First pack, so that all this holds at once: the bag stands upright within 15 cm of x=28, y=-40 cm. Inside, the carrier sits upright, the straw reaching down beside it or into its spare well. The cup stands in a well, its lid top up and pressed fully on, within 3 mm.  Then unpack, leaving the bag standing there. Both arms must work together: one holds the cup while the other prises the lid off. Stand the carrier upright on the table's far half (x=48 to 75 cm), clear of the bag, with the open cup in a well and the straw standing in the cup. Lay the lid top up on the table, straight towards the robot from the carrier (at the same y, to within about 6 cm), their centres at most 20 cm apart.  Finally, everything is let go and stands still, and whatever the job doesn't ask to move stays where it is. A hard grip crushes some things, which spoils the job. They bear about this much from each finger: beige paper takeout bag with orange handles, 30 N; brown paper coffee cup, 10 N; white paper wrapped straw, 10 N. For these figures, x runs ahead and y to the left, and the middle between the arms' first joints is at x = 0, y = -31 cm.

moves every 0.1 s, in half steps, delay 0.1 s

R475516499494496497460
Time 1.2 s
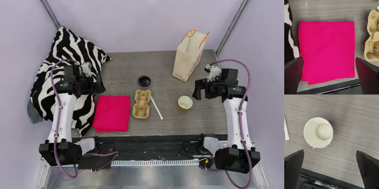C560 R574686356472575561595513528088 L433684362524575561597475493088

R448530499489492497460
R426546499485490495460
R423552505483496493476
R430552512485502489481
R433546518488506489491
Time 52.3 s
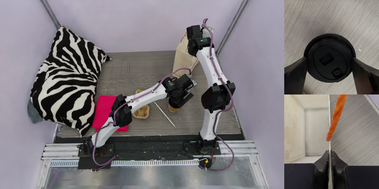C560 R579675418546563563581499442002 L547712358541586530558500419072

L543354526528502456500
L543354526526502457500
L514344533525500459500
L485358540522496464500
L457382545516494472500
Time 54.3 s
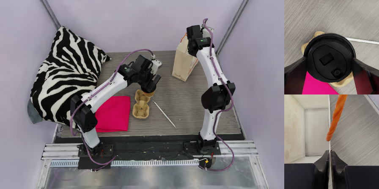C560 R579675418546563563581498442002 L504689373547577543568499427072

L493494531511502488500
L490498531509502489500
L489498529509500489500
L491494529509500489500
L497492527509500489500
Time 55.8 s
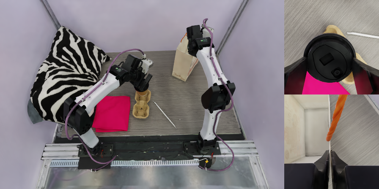C560 R579675418546563563581498442002 L495691376547576544569499427072

L513490520508500490500
L513490518507500493500
L511494512506500495500
L505498506
hold
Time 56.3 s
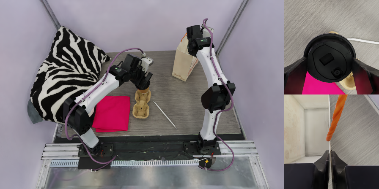C560 R579675418546563563581498442002 L496689379550572547569499427072

L500504497
L499504499
L499504499
L499504499
L499504499
L499504499
L499504499
L499504499
L499504499
R501476499 L500516497493500507500
R500452500 L501528499485500513500
R498442491500486500500 L501540499481500520500
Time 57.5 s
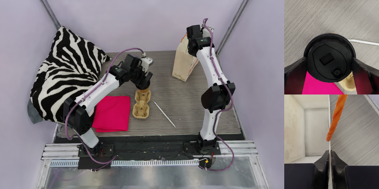C560 R579673418546563563581498442002 L496690379550573547569499427072

R497446479500470500500 L503544503478500523500
R494474449496456498500 L499532501484500518500
R489474431497446500500 L497516497491500514500
R487460423508442503500 L497502497497500508500
R480450424517438507500 L499494501
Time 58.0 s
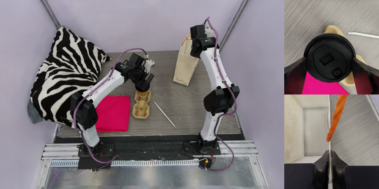C560 R579672411537568564590493456002 L496696378544581538569497428072

R477462454517452507500 L501494504
R475472458517452507500 L504494504
R471478459517452507500 L504496504
R476490462512458505500
R476478446514454506500 L500506500
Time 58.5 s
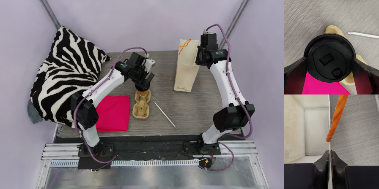C560 R577670396517568571598495481002 L496695379543581538569498427072

R476464444518450505500 L499504499
R477472454515458505500
R475472442515452505500
R471474438512448505500
R474488451510456505500
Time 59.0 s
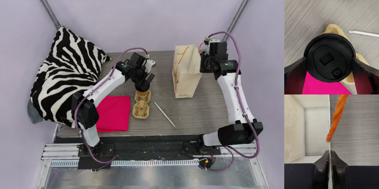C560 R576667385501566575600497501002 L496696378542582538569498427072

R474490448507452505500
R472496448507450505500
R475506455504456504500
R474516459504452504500
R471520467505450506500
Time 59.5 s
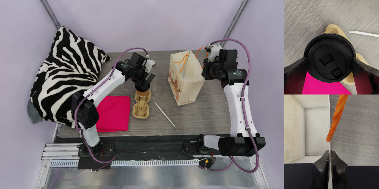C560 R575666375485565574597498522002 L496696378542582538569498427072

R473524476505452506500
R474524483505464506500
R472516490507472505500
R476512495508480506500
R480508499511484506500
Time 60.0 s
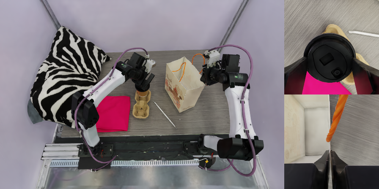C560 R574672371473567569593499538002 L496696378542582538569498427072

R481502503511488506500
R483504505511490506500
R484508506508490506500
R486510505508490506500
R484508503507490507500
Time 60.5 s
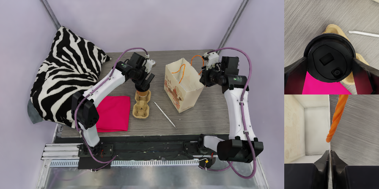C560 R573674371471566570592498539002 L496696378542582538569498427072

R484506503505490506500
R486504502505490506538
R486502502505492506538
R486502502505492506530
R486500502505492506500
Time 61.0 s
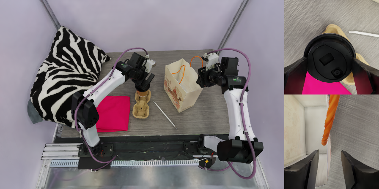C560 R573675371471565570592498540039 L496696378542582538569498427072

R489498502507492505500
R491492505507494505500
R496490504507496502500
R500492503
hold
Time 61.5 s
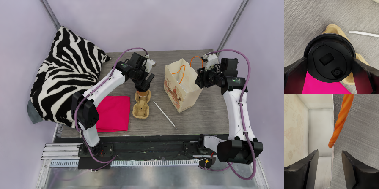C560 R571675371466563570590500543040 L496696378542582538569498427072

hold
hold
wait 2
R497472494 L500520500
R495444488 L501542499
R494430487500500500500 L501552499
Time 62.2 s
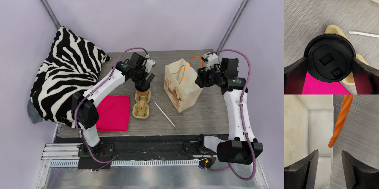C560 R571673371466562571590499544040 L497696379543582539569498427072

R479432468503502503500 L496576493
R469458447500502506500 L497578494
R464476436497502506500 L497580497
R465472434500504506500 L497558497
R473476443498506507500 L500534500
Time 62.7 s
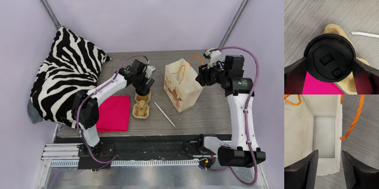C560 R567661366464556575589496545040 L496709378542583537569498427072

R480488456495508507500 L500522500
R485494465494508505500 L497522497
R489496473493508504500 L493524493
R491496475493508504500 L493526490
R494498478493508504500 L492526488
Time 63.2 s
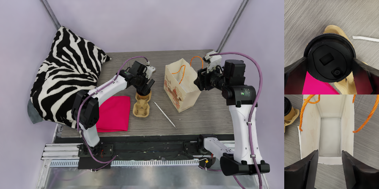C560 R563657359463553576589497545040 L497710380544581540569499427072

R493494480494506503500 L491528487
R495494483497506503500 L491528487496500504500
R496494487497506503500 L491530487496500504500
R500496492497506503500 L489534488496500504500
R500498494496506501500 L489532488496500504500
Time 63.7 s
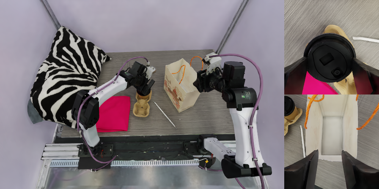C560 R562656356463553576589497545040 L498711380544580540568499427072

R499500496494506503500 L489528488496500504500
R499500496494506503500 L491524490496498504516
R499498496496504501500 L491524490496498504516
R501498499 L491520490496498504513
L493514493
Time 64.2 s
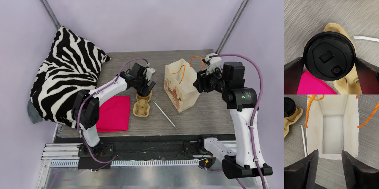C560 R562656356464554576590499543040 L497713379543581539569499427086

L495508494
L495508494
L495508494
L495508494
L495506494
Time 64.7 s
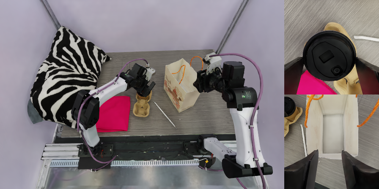C560 R562656356465555576591499542040 L497714379543581540569499427087

L495506494
L495506494
L495506494
L495506494
L495506494
L495506494
L496506496
L496506496
L496506496
L496506496
L496506496
R472502487496498501494 L496490496
R445508475489496502494 L496474496
R427512467486496502488 L497460497
R429524469479506500490 L490434495503498497494
R439536477476516497492 L487406501512496489494
R447540483475522496500 L488384508519496483488
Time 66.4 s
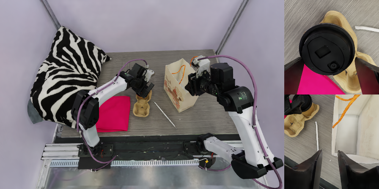C560 R548656350456557569585502552026 L493714375538586535570499428084

R448546490475526493500 L480368510527494476488
R452552498475532490500 L468368510528492475488
R452556500476532489500 L460382509527492476488
R455558503479534489500 L450398502524492479488
R459558508481536491500 L448410496522494480488
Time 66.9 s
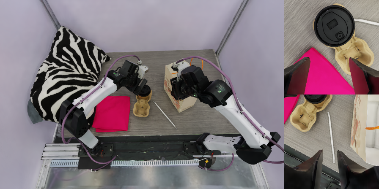C560 R532666347463570560588506548025 L485697371541580543573500431063

R458558511483536491500 L451416493521496481488
R458564513483536491500 L452412492522498480488
R458566513483536491500 L454408493524500479488
R460562515485536492500 L456412494524502481488
R459564518486536491500 L455410492524502481488
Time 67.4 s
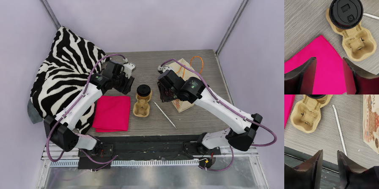C560 R521678348475580555594506534025 L472687366542575551578500437042

R459566518486536491500 L455410492525502483488
R462566518486534491500 L457412491523504484488
R461568519486536491500 L455406492525504483492
R462568521485536489500 L457402491525504483500
R462566521486534488500 L459398494528504483500
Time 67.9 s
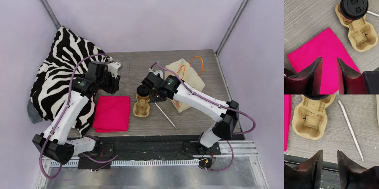C560 R510691351487587548598505517025 L460677361542570557581499442024

R464570517485534486500 L462384494531506483500
R468570513482532486500 L462380494533506483500
R471564510482530486500 L465382494533506483500
R484546503486524488500 L480404499529510487500
R490540495488520489500 L498424504526512490500
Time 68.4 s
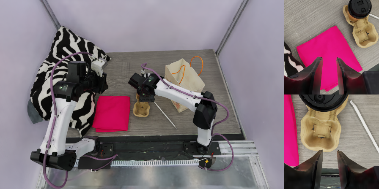C560 R499704356497591540600503501025 L448666358543564564585497447024

R495534488486518491500 L514440512523514493500
R492532488488516492500 L518446516522514494500
R493534490486512491500 L515446519524512494500
R501534486488510489500 L513444520524510494500
R504526486488510489500 L513444523524510494500
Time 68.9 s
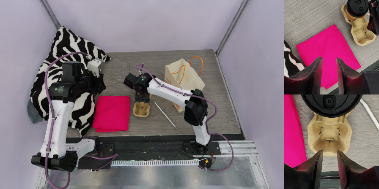C560 R494709357500593536600503492025 L447664356545563563584495446024

R506524486489508491500 L510448523523508496500
R506522486489508491500 L509460522520506495500
R506524486491508490500 L505478520514502498500
R508522488491508490500 L502490514507500499500
R512518486492506488500 L498498510
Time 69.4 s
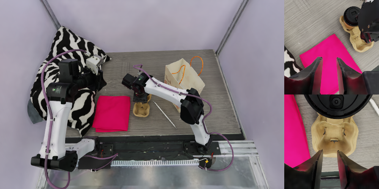C560 R491712357500595532599504488025 L449657358549556567581499441024

R516516485492504488500 L497504503
R519512485495502488500 L497504500
R519512485495502488500 L497504497
R519512485495502488500 L497504497
R519512485495502488500 L497504497
R519510488496502490500 L499504499
